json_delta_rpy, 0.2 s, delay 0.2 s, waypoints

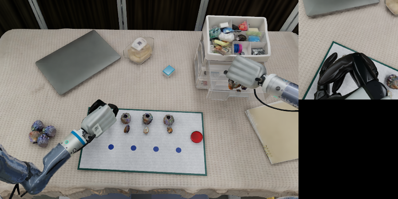R 509 -322 152, 33 -16 -93, 44 90 0, 11, tips -14 100 106, -30 117 132, -30 80 81, -46 82 72, -61 84 62. L 415 156 78, 62 13 -77, 35 -93 12, 52, tips 24 92 119, 42 137 132, 35 83 74, 52 79 71, 66 78 58. Camera 9 -4 871, 49 -1 -87, 0 -100 1

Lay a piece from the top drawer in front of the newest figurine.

{"right": {"position": {"x": 3.1, "y": -1.0, "z": 43.7}, "rotation": {"roll": -0.6, "pitch": -0.5, "yaw": -0.1}, "grip": 0.00, "thumb": {"thumb_x": -0.1, "thumb_y": -0.1, "thumb_z": 0.2}, "index": {"index_x": -0.1, "index_y": 0.5, "index_z": 0.2}, "ring": {"ring_x": 0.0, "ring_y": 0.0, "ring_z": -0.1}}, "left": {"position": {"x": 0.0, "y": 0.1, "z": -0.4}, "rotation": {"roll": 0.2, "pitch": -0.2, "yaw": 0.0}, "grip": 0.60, "thumb": {"thumb_x": -0.4, "thumb_y": 0.8, "thumb_z": -0.9}, "index": {"index_x": 0.0, "index_y": -0.4, "index_z": 0.0}, "middle": {"middle_x": 0.0, "middle_y": 0.0, "middle_z": -0.1}}}
